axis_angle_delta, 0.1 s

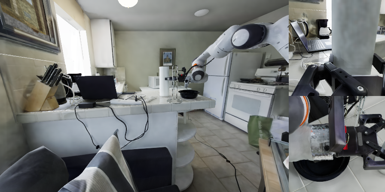R 805 -250 171, 93 37 0, 37 -93 0, 76. Camera 228 683 251, 66 -71 -22, -74 -67 -4

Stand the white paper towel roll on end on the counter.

position: 0.0 0.0 0.0; gripper: 8.7
